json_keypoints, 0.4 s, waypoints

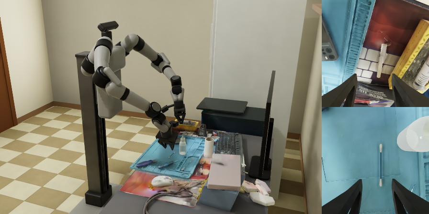R 430 -206 59, 4 34 -94, 99 -12 -1, 38. L 407 98 86, 15 4 -99, -29 96 0, 45. Camera 900 -1663 843, -31 89 -34, 94 33 0
{"right": {"points": [425.4, -246.7, 171.7, 400.7, -202.1, 59.2, 458.4, -209.4, 58.7]}, "left": {"points": [389.5, 92.9, 204.6, 398.0, 129.2, 86.0, 416.5, 67.0, 86.1]}}

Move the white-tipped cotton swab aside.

{"right": {"points": [428.8, -246.5, 173.3, 403.7, -202.3, 60.6, 462.4, -209.1, 60.4]}, "left": {"points": [387.4, 86.8, 202.6, 396.9, 124.1, 84.4, 415.5, 61.7, 84.1]}}
